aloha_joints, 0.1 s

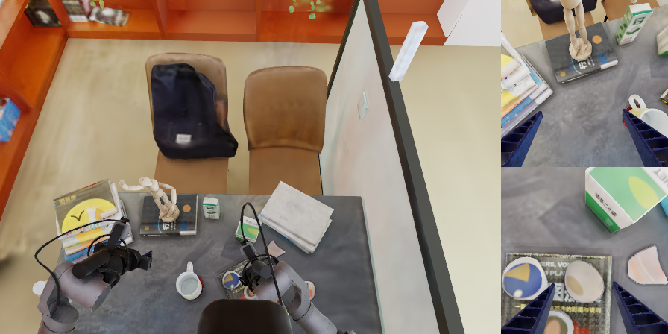R joints -18 -20 36 -119 -14 88 -75, 333 -52 61, 39 25 -88, 54 -84 0, 72. L joints 3 53 23 -140 59 89 77, 348 319 243, 57 -14 -81, -26 -96 -2, 103. Camera 80 -27 1278, 47 -1 -88, 1 -100 1
[0.050, 0.919, 0.400, -2.437, 1.026, 1.549, 1.338, 0.99, -0.317, -0.342, 0.624, -2.071, -0.251, 1.528, -1.310, 0.69]

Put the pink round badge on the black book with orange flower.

[0.050, 0.919, 0.400, -2.436, 1.026, 1.549, 1.338, 1.00, -0.323, -0.343, 0.618, -2.094, -0.256, 1.547, -1.308, 0.70]
